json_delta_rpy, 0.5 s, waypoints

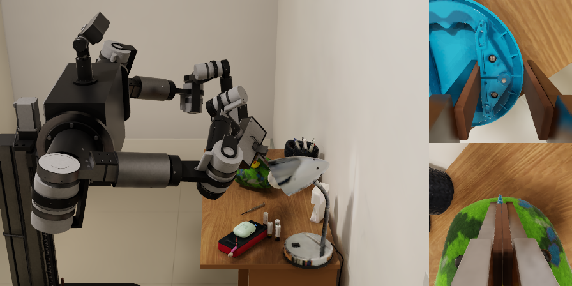R 541 99 99, 60 21 -77, -41 -75 -52, 0. L 430 388 32, 8 -8 -99, -73 68 -11, 26. Camera 376 -1780 1083, 0 90 -43, 100 0 0

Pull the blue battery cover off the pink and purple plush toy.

{"right": {"position": {"x": 0.0, "y": 0.1, "z": 0.1}, "rotation": {"roll": 0.0, "pitch": 0.0, "yaw": 0.1}}, "left": {"position": {"x": 1.2, "y": 34.6, "z": -4.4}, "rotation": {"roll": 0.0, "pitch": 0.0, "yaw": 2.0}, "grip": 0.00}}
